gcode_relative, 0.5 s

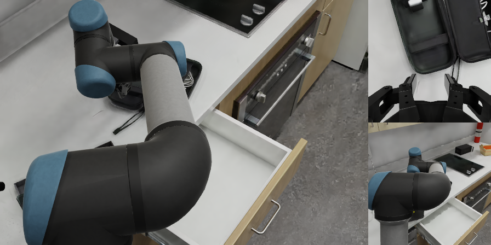R 710 201 96, 23 -6 -97, -59 -81 -9, 46. Camera -118 38 952, 64 -1 -77, -2 -100 0

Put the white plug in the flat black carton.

G91 G1 X76.3 Y-34.8 Z-12.0 A-7.1 B-4.4 C10.4 S45.8
